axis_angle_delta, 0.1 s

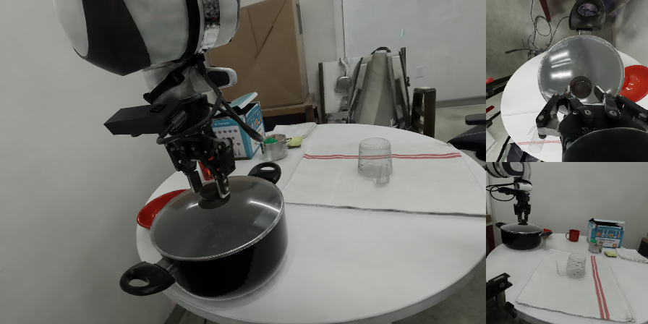R 569 305 152, 0 0 -100, 94 33 0, 61. Camera 188 457 362, 79 -48 -39, -58 -78 -22

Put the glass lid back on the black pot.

position: -0.2 -0.1 2.0; rotation: -0.16 0.90 0.41 0.1; gripper: 8.8
